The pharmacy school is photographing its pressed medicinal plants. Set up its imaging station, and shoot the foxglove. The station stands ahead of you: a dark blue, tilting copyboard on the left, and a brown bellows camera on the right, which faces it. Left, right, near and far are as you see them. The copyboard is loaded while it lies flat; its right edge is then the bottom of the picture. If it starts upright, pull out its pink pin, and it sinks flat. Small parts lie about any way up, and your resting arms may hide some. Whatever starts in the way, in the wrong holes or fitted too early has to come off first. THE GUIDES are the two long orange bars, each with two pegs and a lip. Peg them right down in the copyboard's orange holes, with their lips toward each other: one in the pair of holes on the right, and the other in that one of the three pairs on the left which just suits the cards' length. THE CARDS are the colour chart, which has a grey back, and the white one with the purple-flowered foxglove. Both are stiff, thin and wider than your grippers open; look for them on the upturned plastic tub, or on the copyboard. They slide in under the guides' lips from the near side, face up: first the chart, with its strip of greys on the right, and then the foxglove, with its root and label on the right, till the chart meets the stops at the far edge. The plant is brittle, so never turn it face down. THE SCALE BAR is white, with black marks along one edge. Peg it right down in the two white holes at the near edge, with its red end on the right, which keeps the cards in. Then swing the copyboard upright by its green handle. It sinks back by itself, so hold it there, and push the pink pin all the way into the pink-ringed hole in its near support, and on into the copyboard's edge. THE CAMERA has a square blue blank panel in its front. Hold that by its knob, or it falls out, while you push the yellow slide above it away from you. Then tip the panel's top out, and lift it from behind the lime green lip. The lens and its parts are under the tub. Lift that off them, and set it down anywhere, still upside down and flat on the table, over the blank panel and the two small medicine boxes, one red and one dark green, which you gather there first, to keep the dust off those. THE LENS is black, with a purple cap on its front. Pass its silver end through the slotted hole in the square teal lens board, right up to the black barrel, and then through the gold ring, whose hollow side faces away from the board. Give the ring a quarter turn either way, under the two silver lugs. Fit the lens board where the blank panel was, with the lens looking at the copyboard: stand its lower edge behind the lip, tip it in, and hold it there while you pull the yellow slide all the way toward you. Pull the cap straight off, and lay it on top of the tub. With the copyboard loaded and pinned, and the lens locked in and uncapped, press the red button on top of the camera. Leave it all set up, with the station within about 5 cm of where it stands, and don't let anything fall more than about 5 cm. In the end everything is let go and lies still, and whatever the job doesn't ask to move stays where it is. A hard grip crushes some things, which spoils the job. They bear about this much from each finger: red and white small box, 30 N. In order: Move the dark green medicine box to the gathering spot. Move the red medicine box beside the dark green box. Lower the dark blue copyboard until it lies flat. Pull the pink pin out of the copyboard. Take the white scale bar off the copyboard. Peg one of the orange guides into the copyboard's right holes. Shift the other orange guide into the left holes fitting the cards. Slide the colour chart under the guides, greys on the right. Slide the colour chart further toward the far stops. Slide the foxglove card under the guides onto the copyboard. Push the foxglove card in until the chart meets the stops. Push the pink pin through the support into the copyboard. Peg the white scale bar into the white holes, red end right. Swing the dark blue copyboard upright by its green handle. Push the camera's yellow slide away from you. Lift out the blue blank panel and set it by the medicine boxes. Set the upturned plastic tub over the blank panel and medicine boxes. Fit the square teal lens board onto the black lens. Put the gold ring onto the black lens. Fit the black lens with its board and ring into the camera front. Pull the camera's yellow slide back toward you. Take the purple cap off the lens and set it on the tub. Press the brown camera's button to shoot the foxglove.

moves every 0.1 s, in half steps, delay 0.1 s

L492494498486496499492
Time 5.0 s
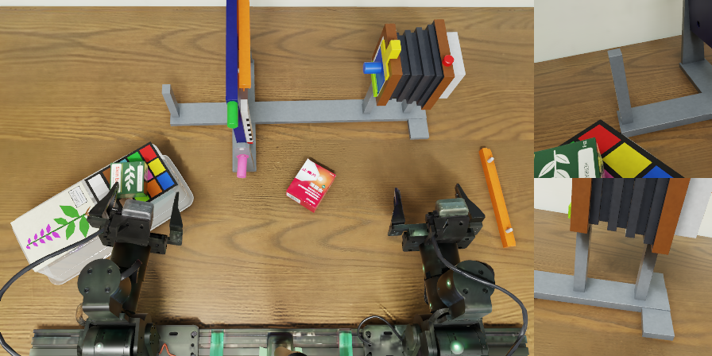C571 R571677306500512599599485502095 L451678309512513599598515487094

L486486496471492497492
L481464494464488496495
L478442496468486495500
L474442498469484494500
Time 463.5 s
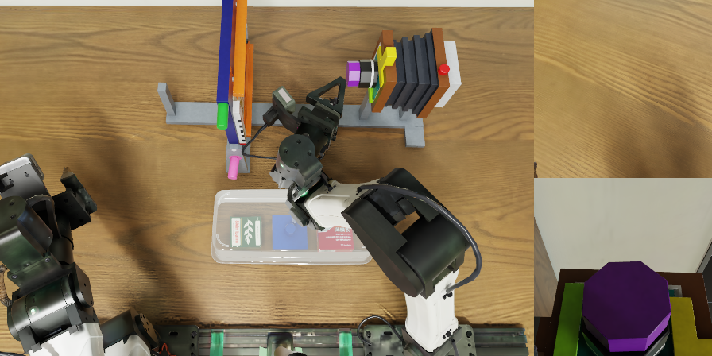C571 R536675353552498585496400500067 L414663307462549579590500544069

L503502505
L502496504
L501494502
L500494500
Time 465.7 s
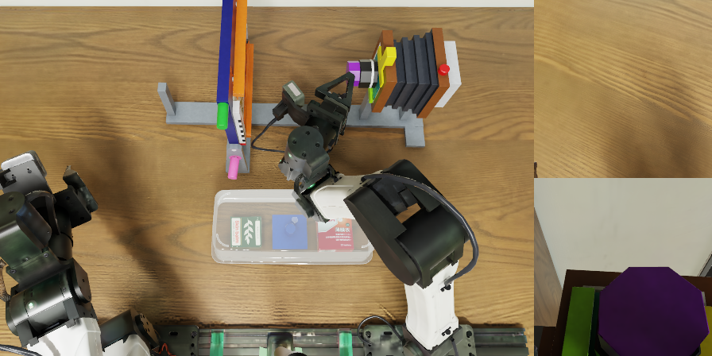C571 R541677357554499584495400502067 L414664308464550579591501542069

R498484526
R498486526
R500486525
R500486525
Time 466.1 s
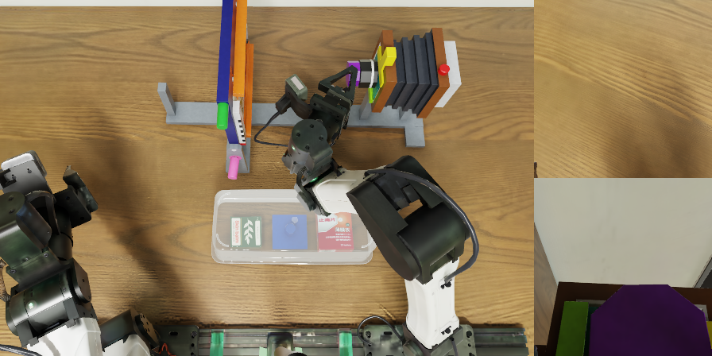C571 R542677360554498584495400501067 L414664308464550579591501542069

R498486522
R493486517
R491486514
R490486512
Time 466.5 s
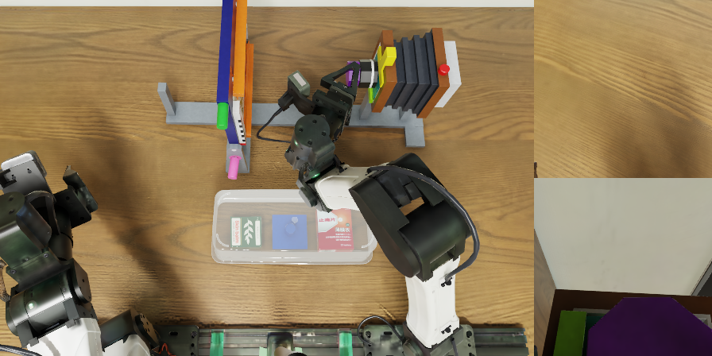C571 R543677362554498584494400502067 L414664308464550579591501542069

R492486511
R492486511
R495488507
R496494505
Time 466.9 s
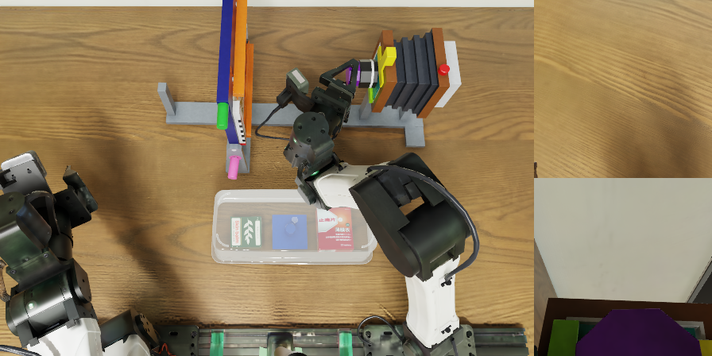C571 R542675363553498585495400501067 L414664308464550579591501542069

hold
hold
hold
hold
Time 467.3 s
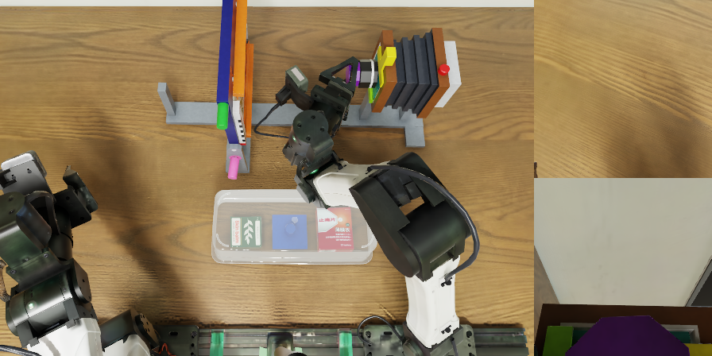C571 R542675363553498585496400500067 L414664308464550579591501542069

R500500500499500498466
R500500500499500498466
R500500500500500500483
R500500500500500500490
